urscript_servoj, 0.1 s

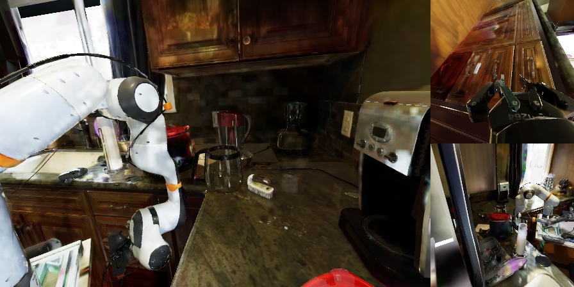R joints 28 57 -2 -134 108 105 -94, 219 353 175, -19 93 -31, 8 33 94, 45. Camera 229 -405 733, 50 82 -27, 84 -53 -6
servoj([0.4813, 0.9895, -0.0359, -2.3395, 1.8832, 1.8242, -1.6400])
rq_move(124)

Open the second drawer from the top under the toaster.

servoj([0.4324, 1.4447, -0.0030, -1.8910, 1.7651, 1.6226, -1.7036])
rq_move(126)
